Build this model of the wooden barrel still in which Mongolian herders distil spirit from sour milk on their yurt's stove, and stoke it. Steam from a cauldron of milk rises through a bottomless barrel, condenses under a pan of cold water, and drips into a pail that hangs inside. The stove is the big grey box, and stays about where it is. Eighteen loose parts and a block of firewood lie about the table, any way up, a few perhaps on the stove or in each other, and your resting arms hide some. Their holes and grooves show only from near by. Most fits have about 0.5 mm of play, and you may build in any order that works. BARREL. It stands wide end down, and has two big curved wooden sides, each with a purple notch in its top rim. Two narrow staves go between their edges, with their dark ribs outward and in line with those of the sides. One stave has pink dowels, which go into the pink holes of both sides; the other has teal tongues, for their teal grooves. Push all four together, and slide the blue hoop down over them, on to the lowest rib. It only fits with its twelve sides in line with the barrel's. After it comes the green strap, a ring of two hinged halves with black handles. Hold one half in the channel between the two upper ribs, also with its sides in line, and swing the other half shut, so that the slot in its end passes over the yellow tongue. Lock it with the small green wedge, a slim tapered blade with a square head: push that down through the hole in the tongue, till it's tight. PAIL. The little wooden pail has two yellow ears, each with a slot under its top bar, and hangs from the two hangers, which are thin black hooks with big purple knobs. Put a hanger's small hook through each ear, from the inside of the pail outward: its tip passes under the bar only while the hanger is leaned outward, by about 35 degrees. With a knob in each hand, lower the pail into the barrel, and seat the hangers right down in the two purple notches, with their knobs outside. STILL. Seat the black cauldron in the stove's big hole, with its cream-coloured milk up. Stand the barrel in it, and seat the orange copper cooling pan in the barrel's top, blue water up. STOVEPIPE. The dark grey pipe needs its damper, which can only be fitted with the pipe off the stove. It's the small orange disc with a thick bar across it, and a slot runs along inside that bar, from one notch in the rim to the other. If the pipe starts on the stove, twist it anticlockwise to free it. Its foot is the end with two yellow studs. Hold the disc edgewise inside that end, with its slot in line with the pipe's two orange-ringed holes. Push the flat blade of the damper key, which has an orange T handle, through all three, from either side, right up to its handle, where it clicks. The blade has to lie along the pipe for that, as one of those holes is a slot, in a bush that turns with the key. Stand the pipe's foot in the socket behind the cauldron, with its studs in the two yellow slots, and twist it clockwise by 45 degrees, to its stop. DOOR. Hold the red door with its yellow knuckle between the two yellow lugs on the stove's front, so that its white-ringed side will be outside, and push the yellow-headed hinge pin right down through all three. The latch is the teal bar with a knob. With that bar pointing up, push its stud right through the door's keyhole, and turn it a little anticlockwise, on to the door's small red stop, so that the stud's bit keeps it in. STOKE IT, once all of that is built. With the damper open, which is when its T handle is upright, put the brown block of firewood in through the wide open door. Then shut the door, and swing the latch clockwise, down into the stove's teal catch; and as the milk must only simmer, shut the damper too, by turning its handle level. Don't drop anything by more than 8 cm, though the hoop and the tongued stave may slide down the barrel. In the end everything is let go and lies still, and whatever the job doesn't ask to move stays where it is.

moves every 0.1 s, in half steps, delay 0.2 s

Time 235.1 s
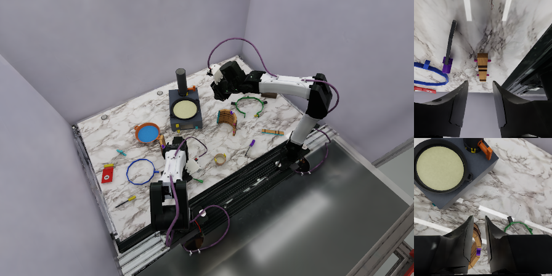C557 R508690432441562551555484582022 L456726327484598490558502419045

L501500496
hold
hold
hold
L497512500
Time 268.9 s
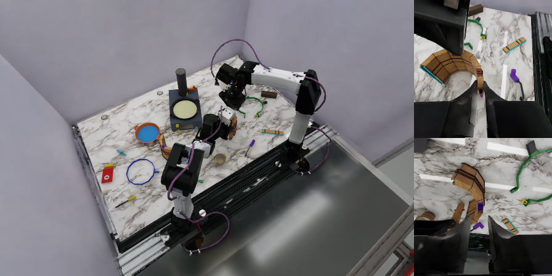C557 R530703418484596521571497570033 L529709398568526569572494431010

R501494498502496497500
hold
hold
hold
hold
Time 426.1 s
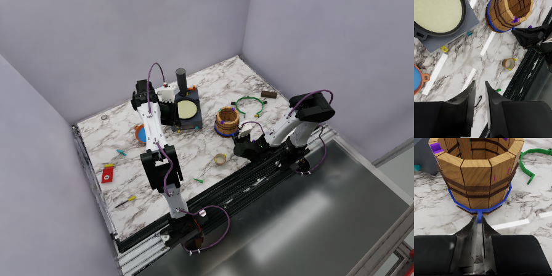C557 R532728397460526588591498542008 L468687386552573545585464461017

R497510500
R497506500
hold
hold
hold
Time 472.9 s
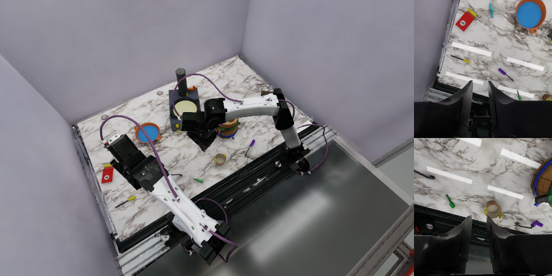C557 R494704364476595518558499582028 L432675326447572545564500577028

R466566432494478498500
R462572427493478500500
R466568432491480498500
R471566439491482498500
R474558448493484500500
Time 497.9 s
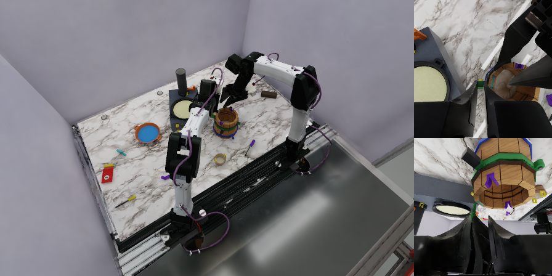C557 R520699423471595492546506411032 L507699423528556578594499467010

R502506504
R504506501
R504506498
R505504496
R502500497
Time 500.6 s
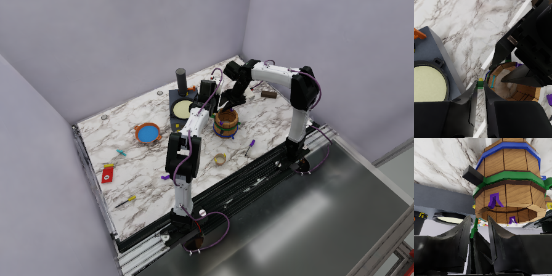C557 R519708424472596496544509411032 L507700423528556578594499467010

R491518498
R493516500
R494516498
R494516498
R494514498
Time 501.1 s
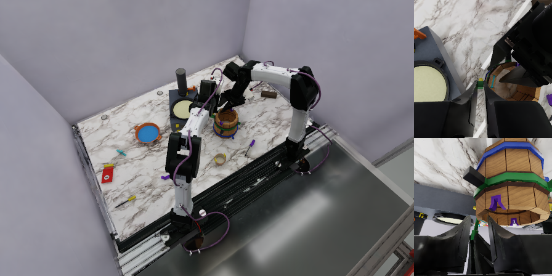C557 R518709424472596496544509411032 L507700423528556578594499467010

R496510499
hold
hold
R500498500500500500468
R500498500500500500468
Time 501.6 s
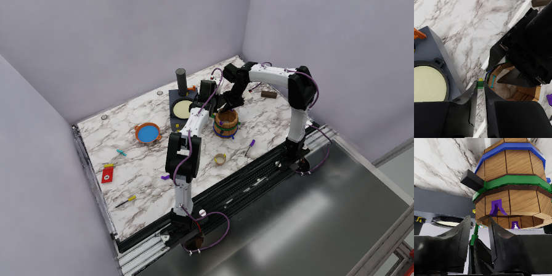C557 R518711424473596495544507410032 L507700423528556578594499467010

R500498500500500500480
R502498501501500498489
R502498501501500498488
R502498501501500498488
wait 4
L500506500503500500491
L500510500506498499491
L498512499
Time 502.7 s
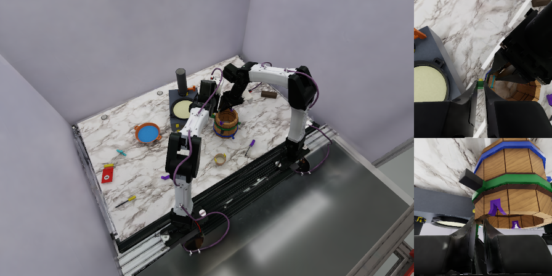C557 R517711424473596494543507410013 L507700423528556578594499467010

L500506500506498499491
L500500503510498497491
L500502500508498499491
L500498497506498499491
L501488498
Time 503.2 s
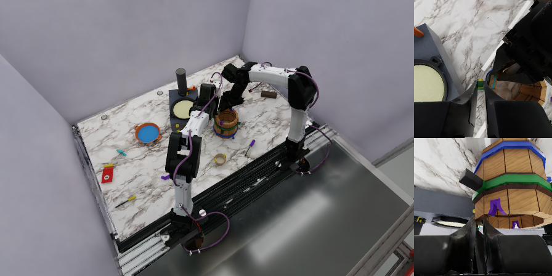C557 R517711424473596495543507410013 L507704423528555579594500467010

L501484498
L503484500
L501484498
L501484498
L501486498
L503490500
hold
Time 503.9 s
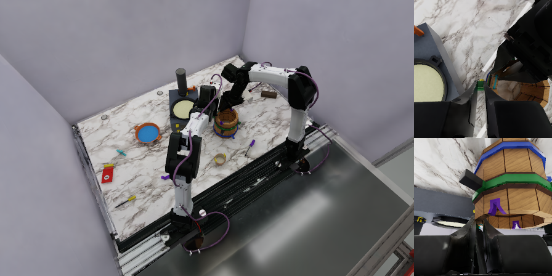C557 R517711424474596495544507410013 L506704423527553580595500468010

hold
L500506500
L500504500
L501506498
L503504500
L500504500
L500504500
L500504500
L503504500
L503504500
L504506498
L503506500
L501504498
L501506498
L501506498
L501506498
L501506498
L501504498
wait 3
L503504500501500498491
L503504500
L503504500
L503504500
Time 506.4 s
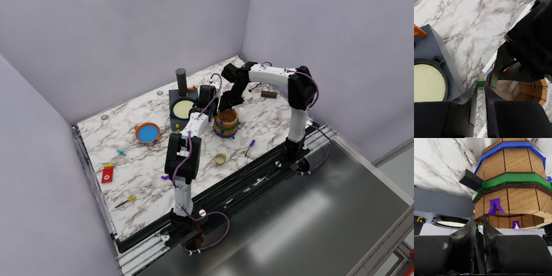C557 R517711424474596495544507410013 L506703423527552581595500468010

L500504500
L500504500
L500504500
L500506500
L500506500
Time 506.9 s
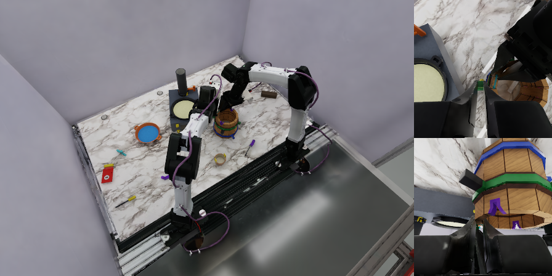C557 R517711424474596495544507410013 L506704423527552581595500469010

L500506500
L500508500
L500508500
L502510501
L502510501
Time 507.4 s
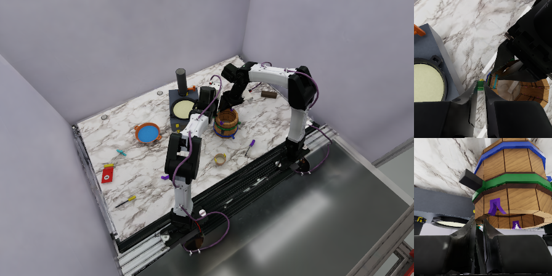C557 R517711424474596495544507410013 L506704423527551581595500469010

L502512501
L502512501
L502512501
L502510501
L502510501
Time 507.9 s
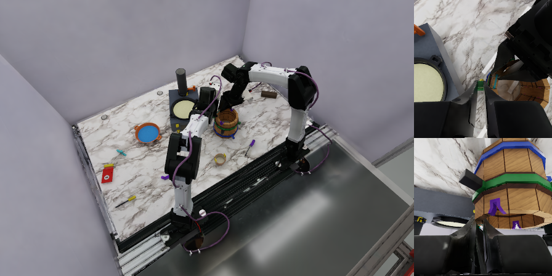C557 R517711424474596495544507410013 L506704423527551582595500469010

L502510501
L502510501
L502510501
L500510503
L502508501
L499504502
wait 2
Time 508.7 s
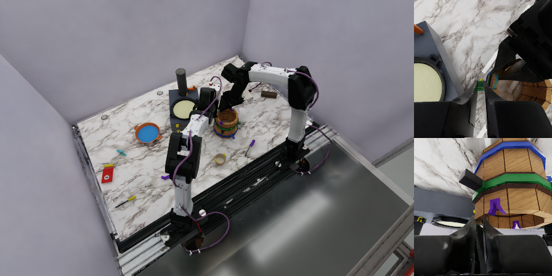C557 R517711424474596495544507410013 L506706423527552581595500469010

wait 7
L500504500502498501491
L502512501
L503518500
L503524500
L504524498
L503520500
L503518500
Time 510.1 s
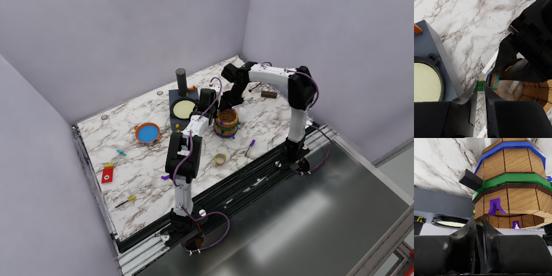C557 R517711424474596495544507410013 L506707423527552581595500469010

L503518500
L501520498
L501522498
L500524500
L501522498
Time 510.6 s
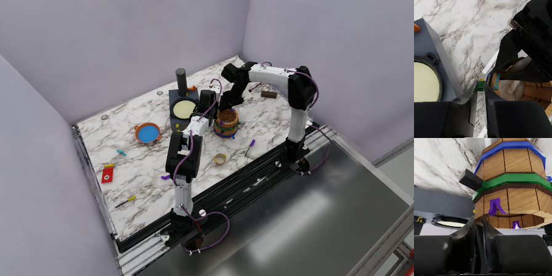C557 R518711424474596495543507410013 L506709423527551582595500469010

L501522498
L500522497
L500522497
L500522497
L500522497
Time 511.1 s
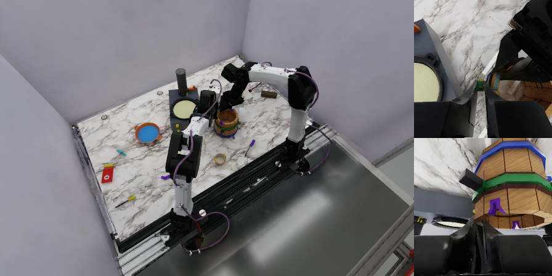C557 R518711424474596495543507410013 L506709423527550582595500469010

L500520497
L500520497
L498520496495498504491
L498520496495498504491
L498520496495498504491
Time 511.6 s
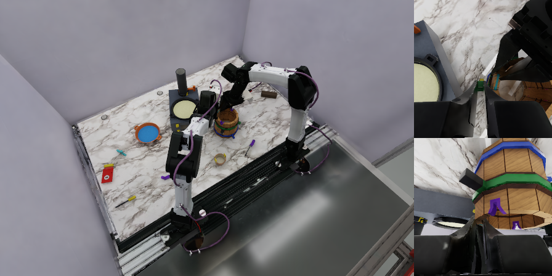C557 R518711425474597496543508410013 L507709423527549583595500469010

L498520496493498502491
L498520493493500502491
L498520493493500502491
L498516496496500502491
L498510496
L500506497497500500491
L500502500500500500491
L500502500500500500514
L500502500500500500509
L498502499500500500507
L501486498
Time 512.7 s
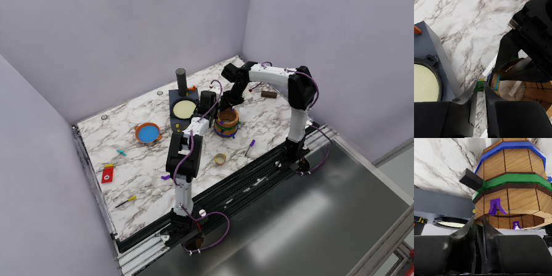C557 R518711425474597496543508410013 L507710423527549583595501469015

L502472501
L502472501
L502472501
L499470494
L497466488
L494464481
L492470477
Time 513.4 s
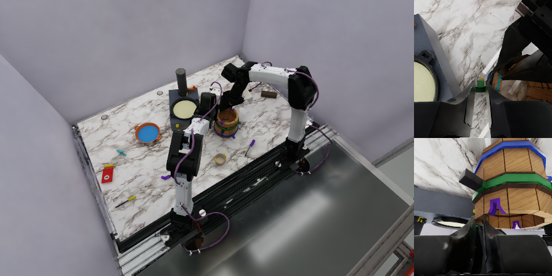C557 R518711424474596495544508410013 L506712423526551582595501469019

L491476471
L490482470
L490486470
L489486474
L489488477
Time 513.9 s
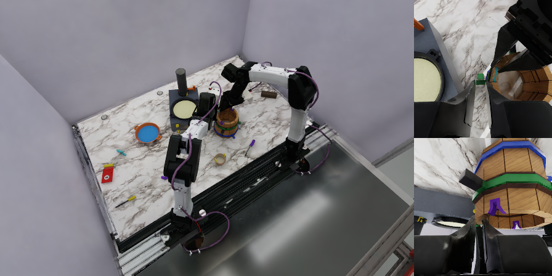C557 R518711424474596495544508410013 L506707419526548583595501469019

L489490477
L491492476
L492492477
L494494481
L497496488
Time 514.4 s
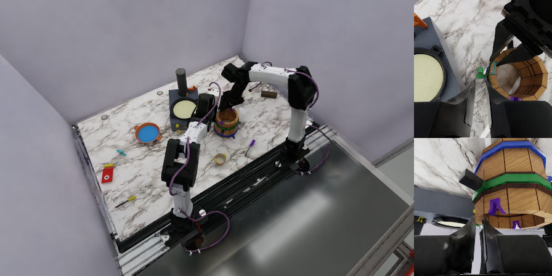C557 R518711424474596495544508410013 L505705416526548584595501469019

L496500492
L496502492
L496502492
L496502492
L498500493
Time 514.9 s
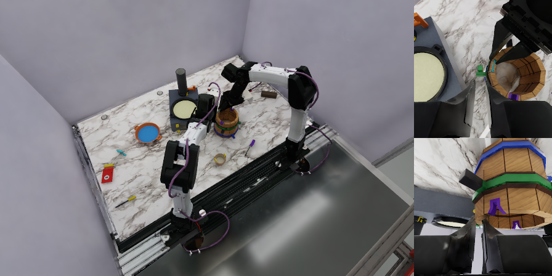C557 R518711424474596495544508410013 L504704415526548584595501469019

L498500496
hold
hold
R500502500500500500521
R500500500500500500521
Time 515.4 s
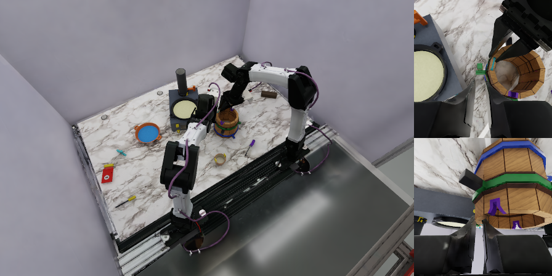C557 R518711424474596495543508410013 L504704414527549583595501469018

R500500500500500500519
hold
hold
hold
hold
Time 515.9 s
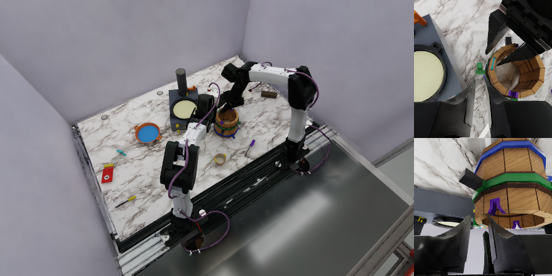C557 R518711424474596495543507410032 L504704414527549583595501469018

R503494500
R504486501
R504478501
R506472502
R516448502
R525426503
R523434502
R520454500
R522482497
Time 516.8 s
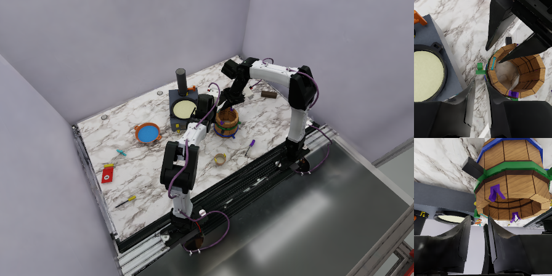C557 R517705425473596496543508410032 L504704414527549583595501469018

R518496499
R515496504
R514496505
R511496506
R506496502
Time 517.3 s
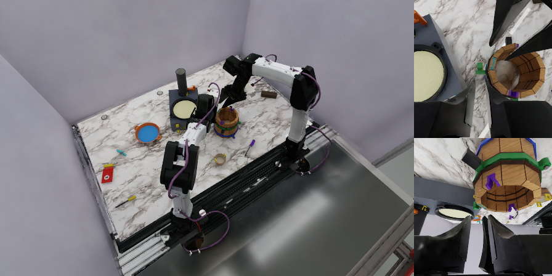C557 R519701424474596495543507410032 L504704414527549583595501469018

R501496498
R500496497
hold
hold
hold
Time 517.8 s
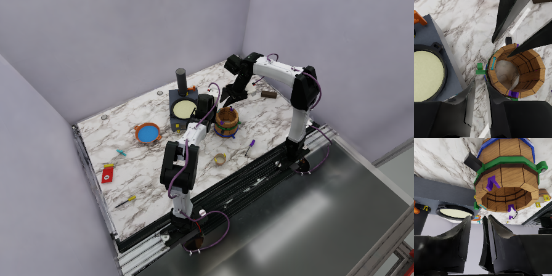C557 R520700425474596495544508410032 L504704414527549583595501469018

hold
R493496500503490500468 L508476483
R488488499506480499468 L515452466
R483482500510474497479 L521428451498500499500
R485490504508478496500 L518438459
R486508499506476492500 L528460446
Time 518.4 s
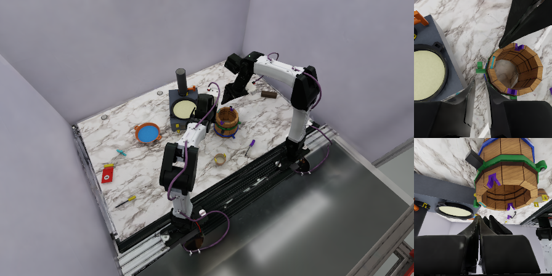C557 R520698425472596497547510412000 L504701412527549583595501469018

R486518495506470489500 L530482435491496498500
R481516496508468489500 L534490423490494500500
R478514499511466488500 L533518422491494498500
R480516500511466488500 L526546432491492498500
R482520501512466487500 L520576440491490498500
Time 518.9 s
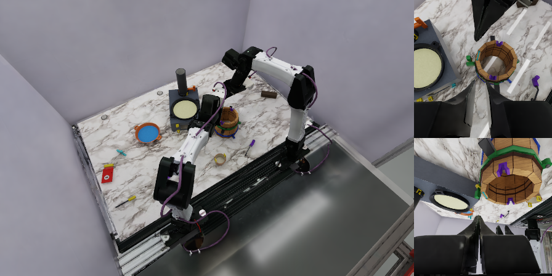C557 R517694424472596497558514420000 L509692403529548583594501466018

R484526501512464487500 L520586453494490498516
R484528501512464487500 L522574464501492496516
R484530501512466487500 L521556475506492495511
R488530503511474488500 L517530490510492493500
R485534504512468487500 L515504504512492494500
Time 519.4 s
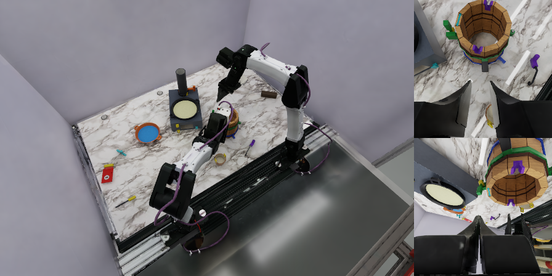C557 R513693424474597498574519435000 L513709387527556579594501467033

R479538505514462488500 L510488513510492493500
R472544507517456488500 L508484513509494494500
R474552505517456488500 L507490508506494495500
R479548505516462489500 L506494505504496495500
R482542507514468491500 L505496504502496497500
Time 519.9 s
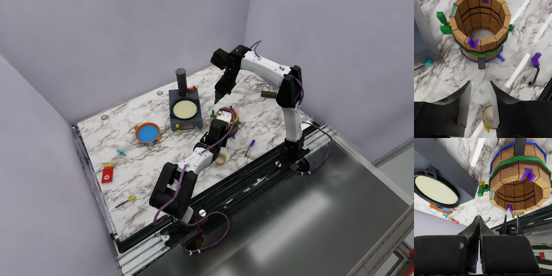C557 R510696423477597499586520453000 L514711386527552581595501468034

R482538511515474494500 L505496504
R478536513515478494500 L504498501
R476540515514478495500
R475540514514480495500
R476538515514482495500
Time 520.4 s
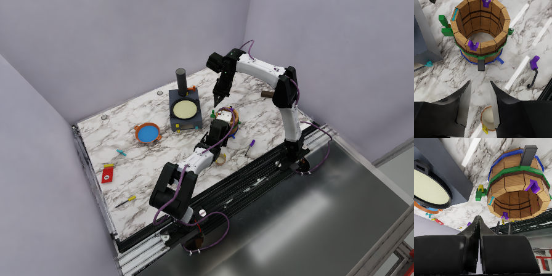C557 R509700422481598499593518469000 L515711387526551582595500470034

R479532515511488496500
R480528513510492497500
R482524514510494497500
R484522515508496499500
R485522514507496498500
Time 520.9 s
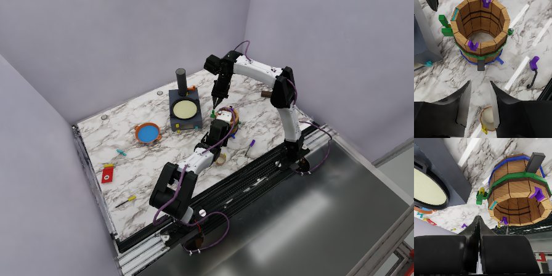C557 R508702422482598500595518476000 L515711387526550582595500470034

R483522512507498498500
R484520511507498498500
R490514507
R495504506
R499498504
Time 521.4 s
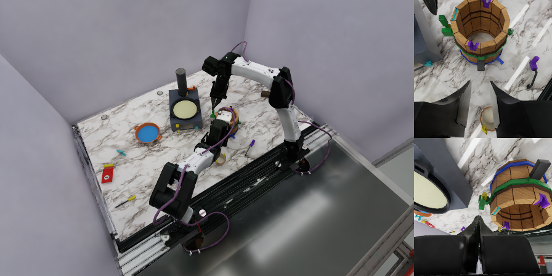C557 R506705423483598502596517479000 L515711387526550582595500470034

R500498503
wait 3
L503506512
L506512522
L509516532
L511510538
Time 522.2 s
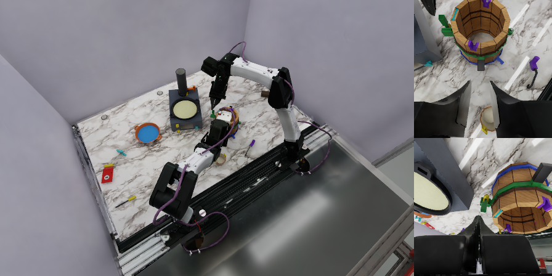C557 R506705424482598504596518479000 L515711387526551582595500470034

L512492534507500498500
L511484533508500496500
L507484530508500496500
L509488532507500498500
L507492530507500498500
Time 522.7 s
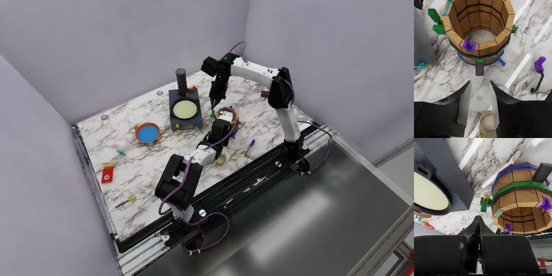C557 R506705424482598504596518479000 L517716390525553581595500470034

L506492529507500498500
L506492529507500498500
L505490531507500498500
L505490534507500498500
L503488527507500498500
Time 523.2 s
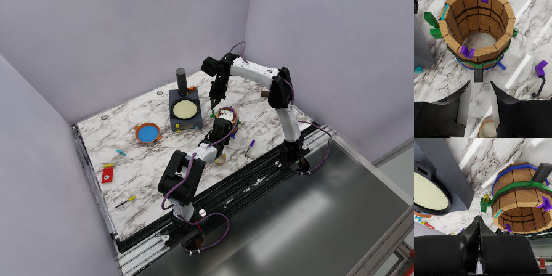C557 R506705424482598504596518479000 L518718392525553581595500470034

L501486523
L500484517
L500484517
L500486517
L500486517
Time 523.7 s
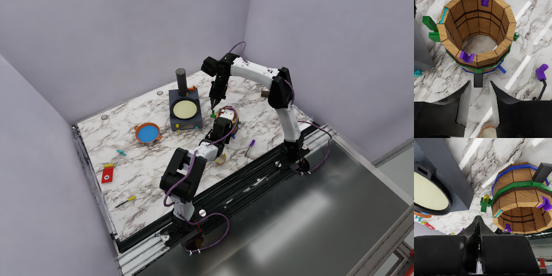C557 R506705424482598504596518479000 L518718394525552581595500470034

L499488514
L501492508
L500496503
hold
L501500498499502502472
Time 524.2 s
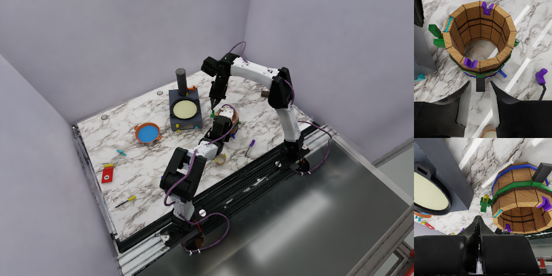C557 R506705424483598504596518479000 L518716396526550583596500471034

L500500500499500502472
L500502500497500500482
L500502497497500500492
L500502497497500500492
L500502497498500499492
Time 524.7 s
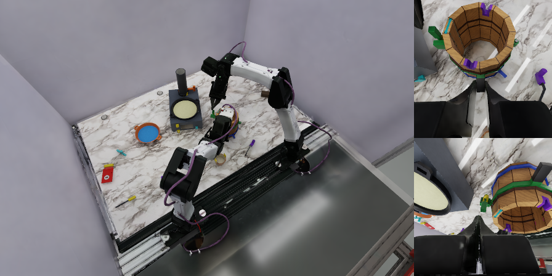C557 R506705424483598504596518479000 L518716396526550583595500470015

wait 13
R502504501
R504510501
R504516501
R506520499
R504526498
R501524498
R499522502
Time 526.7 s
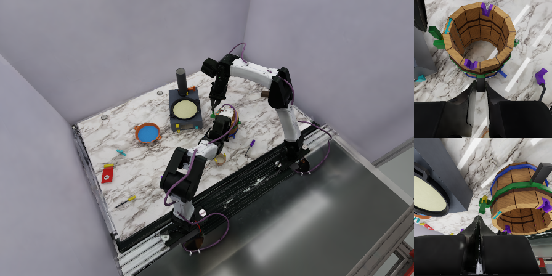C557 R506707423484599503596517479000 L518716396526550582595500470015

R497518500
R497516500
R500522500500498503500
R500528500
R501530498
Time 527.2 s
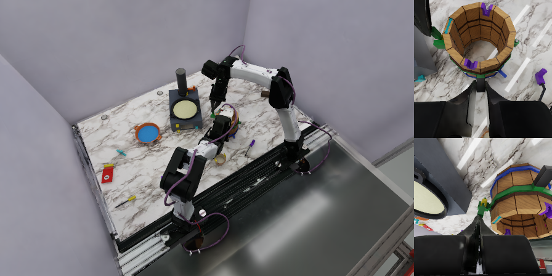C557 R506709423483598503596517479000 L518716396526550582595500470015

R504530498
R506530499
R508530499
R508528499
R510528497
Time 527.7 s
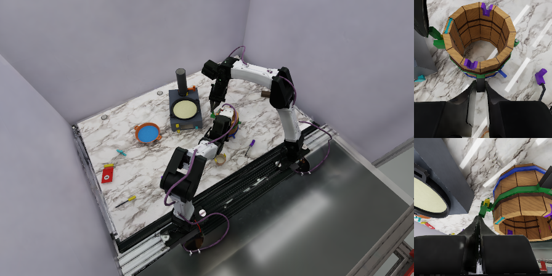C557 R505709423480598503596521479000 L518716396526550582595500470015

R510528497499498494500
R508528499498498493500
R510528497499498492500
R510528497497500490500
R510528497497500490500
